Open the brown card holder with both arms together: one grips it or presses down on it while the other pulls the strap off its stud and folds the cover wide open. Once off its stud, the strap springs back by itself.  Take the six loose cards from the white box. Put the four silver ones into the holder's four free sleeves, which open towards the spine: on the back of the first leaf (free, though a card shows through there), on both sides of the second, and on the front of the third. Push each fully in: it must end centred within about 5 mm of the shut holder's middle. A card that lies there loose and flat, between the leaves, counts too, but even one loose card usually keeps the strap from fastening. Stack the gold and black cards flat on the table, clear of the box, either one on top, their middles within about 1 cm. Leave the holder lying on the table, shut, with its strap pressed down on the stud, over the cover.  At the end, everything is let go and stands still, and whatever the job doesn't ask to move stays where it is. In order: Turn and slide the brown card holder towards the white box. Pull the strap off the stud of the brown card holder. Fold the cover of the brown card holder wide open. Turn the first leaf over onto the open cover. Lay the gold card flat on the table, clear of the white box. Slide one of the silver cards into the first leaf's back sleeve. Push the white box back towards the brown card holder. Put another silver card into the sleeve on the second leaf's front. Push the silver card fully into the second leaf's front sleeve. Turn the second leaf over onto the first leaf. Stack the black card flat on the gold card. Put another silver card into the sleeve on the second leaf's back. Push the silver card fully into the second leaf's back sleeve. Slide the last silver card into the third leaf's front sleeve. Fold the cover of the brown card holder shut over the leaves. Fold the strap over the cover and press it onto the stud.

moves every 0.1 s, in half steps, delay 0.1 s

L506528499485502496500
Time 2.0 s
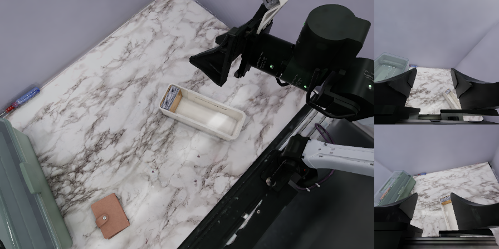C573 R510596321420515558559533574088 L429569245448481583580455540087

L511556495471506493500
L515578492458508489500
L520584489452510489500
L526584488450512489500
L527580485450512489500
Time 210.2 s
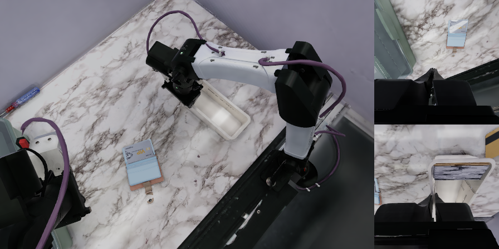C573 R501679324492599512565496576005 L444631250484590540595503532000

R477498456497464503496
R481498463497472503496
R483496465497474503496
R484496467495476503496
R484496467495476503496
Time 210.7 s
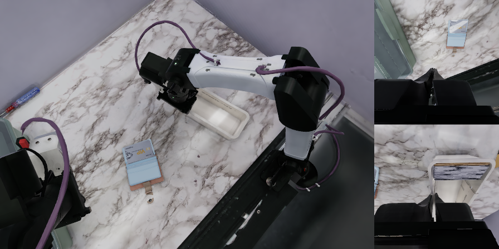C573 R498679319491599511553496585005 L444631250484590540595503532000

R485498471495480503496
R485496471495480503496
R485496471495480503496
R487496472495482503496
R488496476497486503496
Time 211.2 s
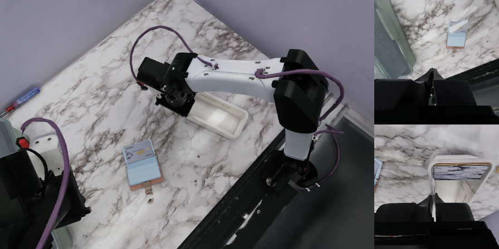C573 R497679316490599509546496589005 L444631250484590540595503532000

R489496480497490503496
R490496484497492503496
R490496484497492503496
R490496484495492503496
R492496485497494503496
R494496491
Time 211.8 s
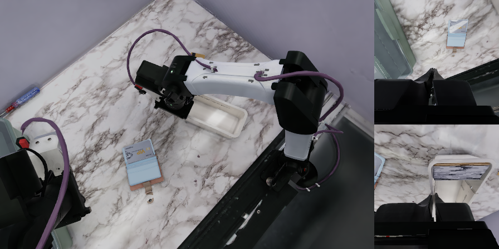C573 R496679314490599509542496591005 L444631250484590540595503532000

R495496497
R496496499
R496498499
R496498499
R496498499
R496496499
R496496499
R498498500
R496498501
R498498500
R498498500
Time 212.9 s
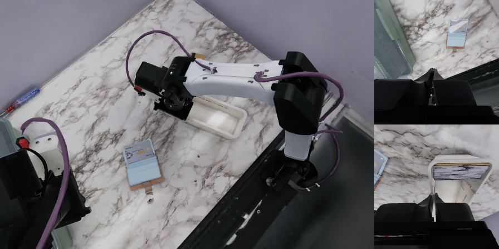C573 R496679314489599508541497591005 L444631250484590540595503532000

R499498502
R499498502
hold
R499498502
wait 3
R499498502500500502530
R499498502500500502530
R499498502500500500526
hold
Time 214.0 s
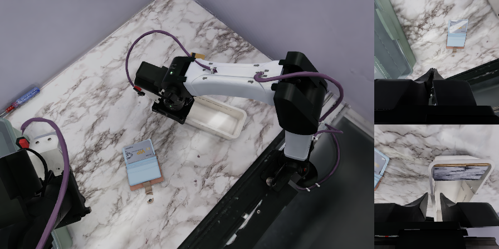C573 R496679313489599507541498591033 L444631250484590540595503532000

hold
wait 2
R502480501
R502462501
R504438499
R508422498
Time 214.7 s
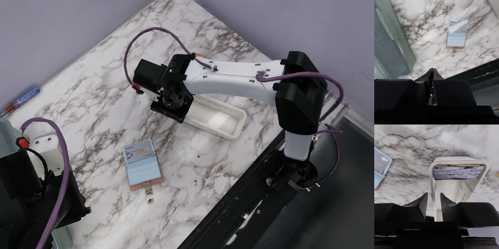C573 R495676314488599508541498591034 L444631250484590540595503532000

R512436505496526501500
R513458513492550502500
R513482521486574503500
R511494528484586504500
R505496536485594508500
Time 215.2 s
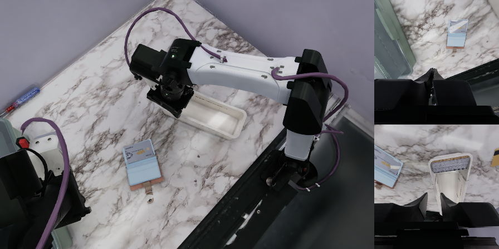C573 R494666315485599508558502582034 L444631250484590540595503532000

R498498533486594510500
R493498532486596512466
R490500533486596512466
R488502536487596513477
R487504538487596515500
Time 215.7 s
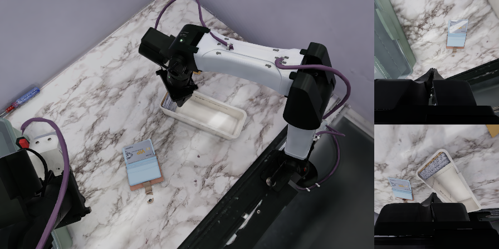C573 R494665321485599509591510540000 L444631250484590540595503532000

R487508538487598515500
R490512537487598513500
R494516536487598513500
R495516538487598513500
R499522531492574508500
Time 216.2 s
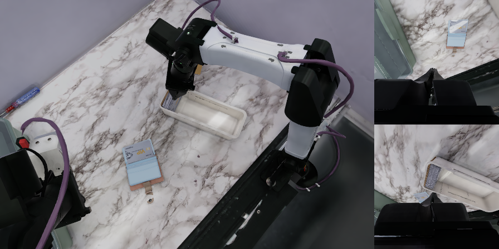C573 R492666327483598511597519485000 L444631250484590540595503532000

R500528525495548505500
R504528516499526502500
R507528513502514500500
R511522512501510498500
R511516512501508498500
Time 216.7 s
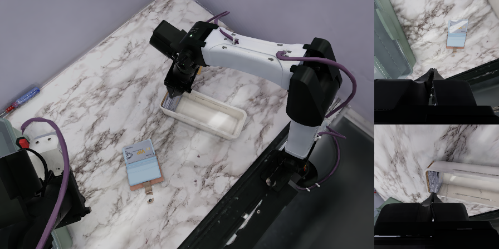C573 R491669328481598512590522462000 L444631250484590540595503532000

R513514509501506498500
R513516509501506496500
R514516509501504496500
R514514509501504496500
R510510508
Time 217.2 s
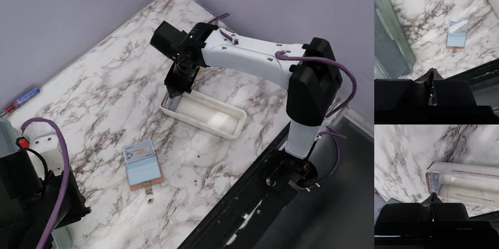C573 R491670329481598512589522461000 L444631250484590540595503532000

R505504505
hold
hold
hold
hold
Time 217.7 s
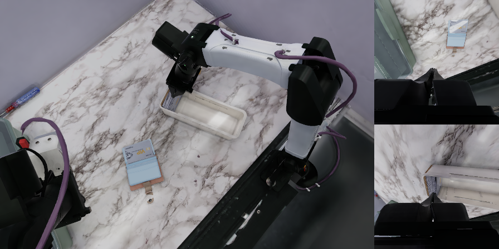C573 R492671330483598513589521460000 L444631250484590540595503532000

hold
R502506500
R502512500
R504518501
R504516501
R501516504
R499516504
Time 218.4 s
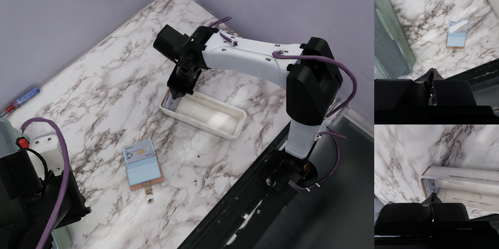C573 R493673329484598513589520460000 L444631250484590540595503532000

R499512506
R499510504
R499504504
R499504504
R501504504
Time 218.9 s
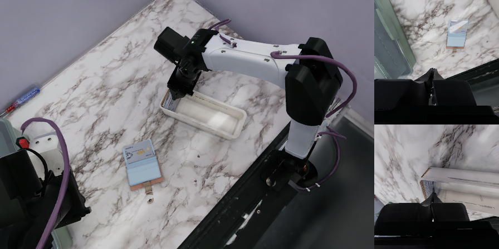C573 R493675330483598513589521460000 L444631250484590540595503532000

R503504503
R502504501
hold
R501504498
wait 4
R500508498
R500514498
